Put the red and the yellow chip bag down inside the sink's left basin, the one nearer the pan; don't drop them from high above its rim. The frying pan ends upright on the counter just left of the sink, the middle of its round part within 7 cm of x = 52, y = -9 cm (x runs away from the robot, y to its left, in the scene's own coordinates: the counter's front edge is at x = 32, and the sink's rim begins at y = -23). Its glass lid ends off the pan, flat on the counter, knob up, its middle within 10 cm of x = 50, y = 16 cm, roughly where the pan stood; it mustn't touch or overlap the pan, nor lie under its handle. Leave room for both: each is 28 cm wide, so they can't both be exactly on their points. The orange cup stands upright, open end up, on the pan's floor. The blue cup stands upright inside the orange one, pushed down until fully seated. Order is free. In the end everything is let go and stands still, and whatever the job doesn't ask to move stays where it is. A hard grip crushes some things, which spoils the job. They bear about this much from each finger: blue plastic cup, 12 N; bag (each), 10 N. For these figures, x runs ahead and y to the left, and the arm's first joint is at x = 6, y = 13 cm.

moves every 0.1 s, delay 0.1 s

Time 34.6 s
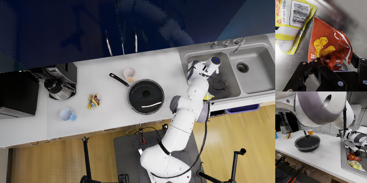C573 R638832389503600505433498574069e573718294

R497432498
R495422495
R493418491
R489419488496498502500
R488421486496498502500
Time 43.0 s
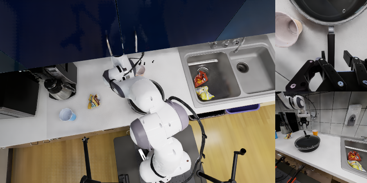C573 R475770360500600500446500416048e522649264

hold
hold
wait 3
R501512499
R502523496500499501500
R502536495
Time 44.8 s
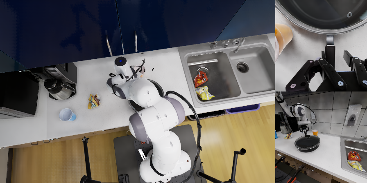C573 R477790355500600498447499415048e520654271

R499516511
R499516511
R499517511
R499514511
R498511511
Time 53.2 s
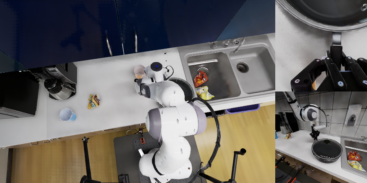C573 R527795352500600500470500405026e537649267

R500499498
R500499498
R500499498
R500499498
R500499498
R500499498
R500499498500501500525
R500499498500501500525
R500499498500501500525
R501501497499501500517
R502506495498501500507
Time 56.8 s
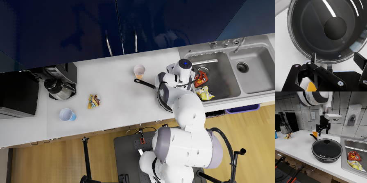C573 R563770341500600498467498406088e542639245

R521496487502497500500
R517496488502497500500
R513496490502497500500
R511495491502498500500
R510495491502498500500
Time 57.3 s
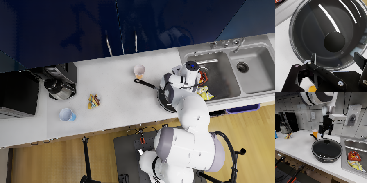C573 R570770338500600498467498406088e543639244

R509495491502498500500
R509495491502497500500
R509496491502497500500
R506496492502497500500
R504496493502497500500
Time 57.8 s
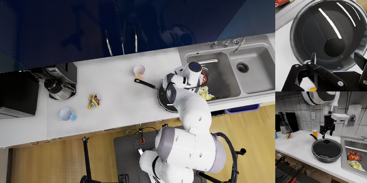C573 R573770337500600498467498406088e543639244

R501496494502497500500
R500495495502497500500
R500495495502498500500
R500495495502498500500
R500496495502498500500
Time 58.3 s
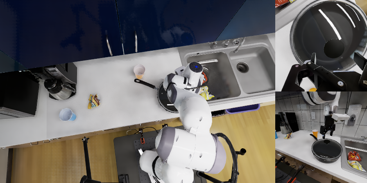C573 R573770337499600498468498405088e543638243

R500497496
R500499498
hold
R500501502
R501502503
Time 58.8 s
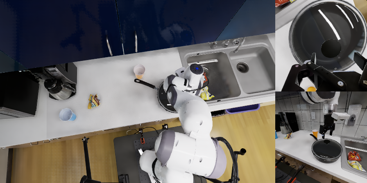C573 R573768335499600500469499405088e543638241

R501501503
R500501502
R500501502
R500501502
R500501502
R500501502
R500511502
R500520502
R500530501
R499536500
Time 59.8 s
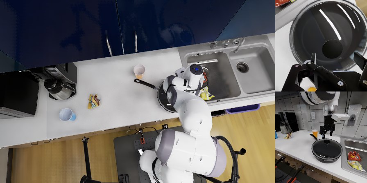C573 R573771336500600500469500405088e543638243

R499536500
R499534500
R499523500
R498513500
R498505500500500500460
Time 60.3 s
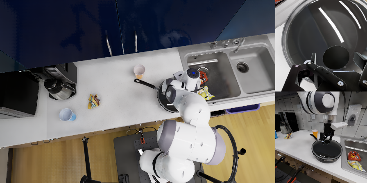C573 R573782335500600500469500405088e545641250

R498500501501500500460
R498499501501500500460
R498499500500499500460
R498500499500499500460
R498499500500499500460
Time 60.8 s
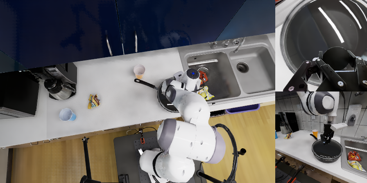C573 R573783336500600500468500405059e546641251

R498499500500499500460
R498499500500499500460
R498499500
hold
hold
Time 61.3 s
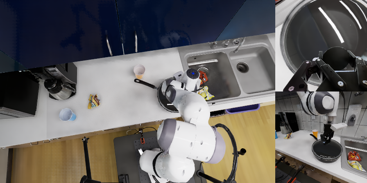C573 R573783336500600500469500405059e545641250

hold
R499487499
R499475499
R499465499
R500456499
R502461499
R503469499
R504479499
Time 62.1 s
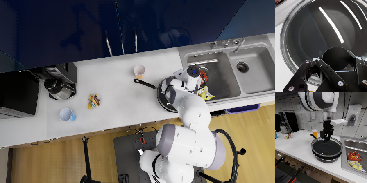C573 R572775336499600501470501405059e544639246

R504486499
R504489499
R504490499
R504490500
R505491501
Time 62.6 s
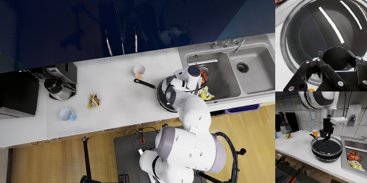C573 R572773335499600500470500405059e544639244

R505493501
R504497501
R503500500
R501502500
R501502500
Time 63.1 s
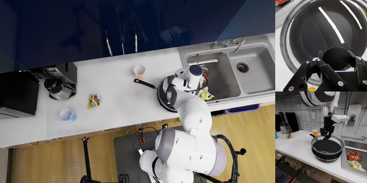C573 R573771336499600501469500405059e543638243

R500502500
R500502501
R499502501
R499502501
R499502501
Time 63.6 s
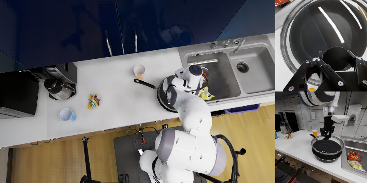C573 R573771335500600500469500405059e543638243

R500502501
R501502500
hold
hold
hold
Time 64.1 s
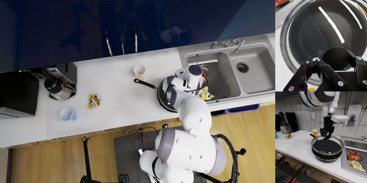C573 R573772335500600500469500405059e543638243

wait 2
R485500499
R471500496
R471500495
R462499490
R458498487
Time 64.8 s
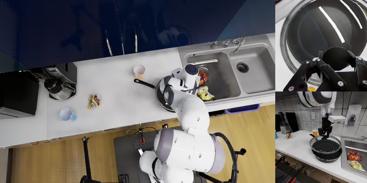C573 R566773336499600499470499405059e542638243

R453496484
R462495485
R461494485
R460495485503501499490
R456495484503501499490
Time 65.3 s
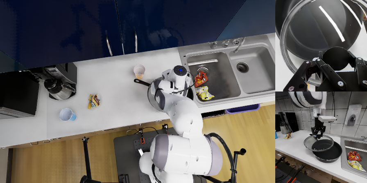C573 R551773332499600498470497405059e539637239

R463496486503501499490
R461496486503501500490
R461496486503501500490
R456496485503501500490
R463496487503501500490
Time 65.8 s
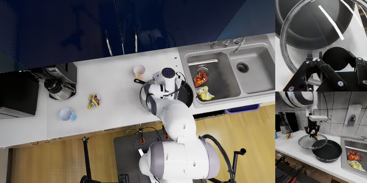C573 R538773329500600497470498405059e536636236

R461496487503501501490
R459496487503501501490
R455496486503501501490
R462497488503502501490
R459497487503502502490
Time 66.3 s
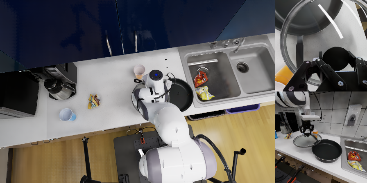C573 R522773326502600498471498404059e534636233

R458497487503502502490
R454496486503502502490
R462496488503502502490
R461502488503502503490
R461507488502502503490
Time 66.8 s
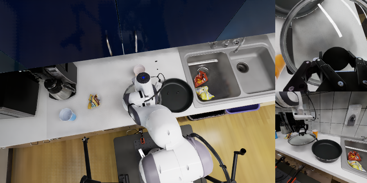C573 R507773323502600498471499404059e531636233

R461511488502502503490
R466525489501502502490
R473536492501502502490
R483535495501502502490
R492537497
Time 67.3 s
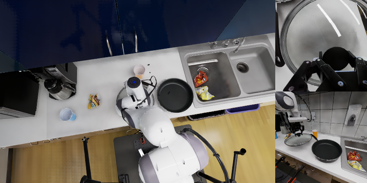C573 R497778319501600499470500405059e529637236

R497533499
R499530500
R500524500
R501520501
R502516501
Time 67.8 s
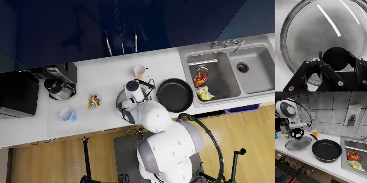C573 R495790319501600499470499405059e528640247

R502513501
R502511501
R502510501
R501510502
R501511501
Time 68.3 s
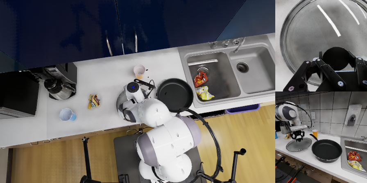C573 R496794319501600499470499405059e528641251

R500508501
R500505501
R499502501
R499500502502501501529
R499500502502501501529
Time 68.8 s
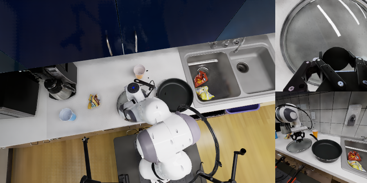C573 R496796319501600499469499405059e528642253

R500500501502501501529
R501501498500500501521
R502502495499500500511
R503503495
R503503495
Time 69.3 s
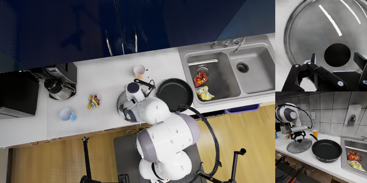C573 R495796320500600501469501405088e528642253

R502502495
R502502496
R501501498
hold
hold
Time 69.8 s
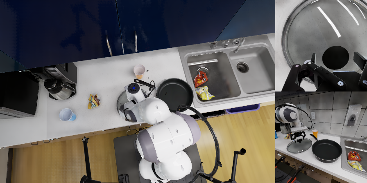C573 R496797319500600500469500405087e528642253

hold
hold
hold
hold
hold
hold
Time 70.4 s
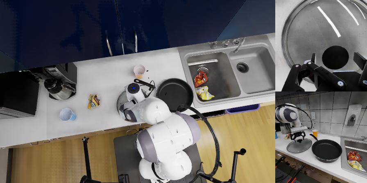C573 R496797319500600500469500405087e528641252

hold
R500485501
R500470501
R501448505
R503432507
R505427522500500499460
R507430534500500499460
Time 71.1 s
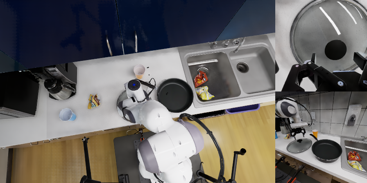C573 R496782323500600501469501405084e529639244

R508450542499500500460
R508470546498500501465
R508487548496500501475
R505498536496500501485
R505505539495500500500
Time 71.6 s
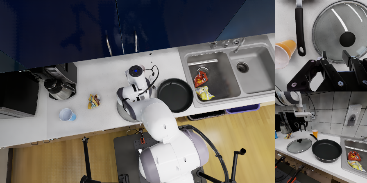C573 R499767336500600504469504405041e530637239

R505508542496499500500
R507507549496499499500
R507507540497499499500
R508509542496499498500
R509510544496499498500
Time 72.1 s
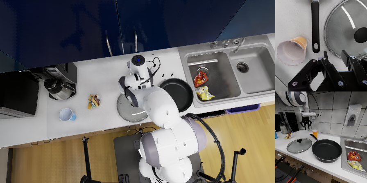C573 R500767350498600503468502405038e531641250

R510511549497499498500
R509511540497499498500
R509514540497499498500
R509515538497499498500
R508514537497499498500
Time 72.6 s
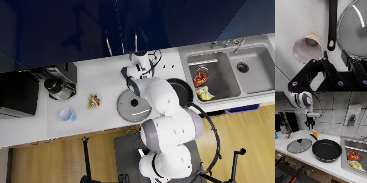C573 R502768365498600503468502405038e532646262

R508514534497499498500
R508514528496499497500
R508513523496499497500
R507513519497499497500
R506512517497499497500
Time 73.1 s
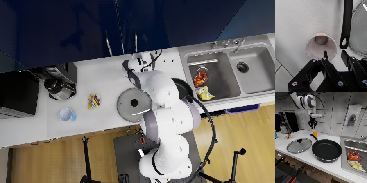C573 R503770374497600503468502405038e532650269

R506512514497499497500
R507512513497499497500
R507512512497499497500
R507512511497499497500
R507512508497499497500
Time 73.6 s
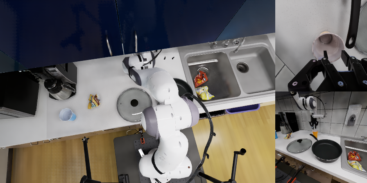C573 R504771378497600503468502405038e532653272

R506511506497499497500
R506510503497499497500
R506509502497499497500
R506509501497499497500
R506509500497499497500
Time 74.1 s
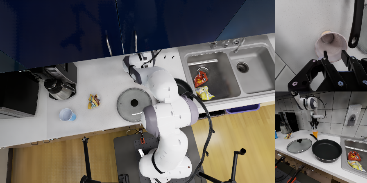C573 R504771380497600502468501405038e532654274

R504509501498499497500
R502507501
R499504501
R498500500
R498498500
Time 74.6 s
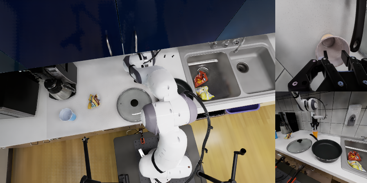C573 R506774380500600500469500405038e532656276

R500497499
R501498499
R501499498
R501499498
R500499498
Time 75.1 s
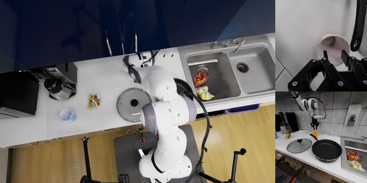C573 R505774381500600500469500405038e532656276

R500499498
R500499498
R500499498
R500508498
R500516498
R500521499
R499521501
R498521504
R498520506
R497518507
